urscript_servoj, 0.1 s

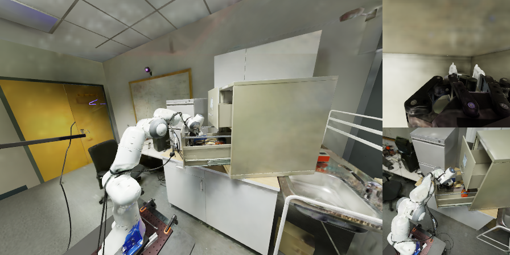R joints -2 25 -2 -83 28 105 41, 688 62 221, 0 43 -90, 80 54 26, 31. Camera -168 -561 658, 80 55 -24, 55 -83 -6
servoj([-0.0343, 0.4447, -0.0387, -1.4566, 0.4838, 1.8408, 0.7141])
rq_move(157)

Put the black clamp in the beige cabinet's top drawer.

servoj([-0.0343, 0.4420, -0.0397, -1.4348, 0.4815, 1.8187, 0.7237])
rq_move(255)
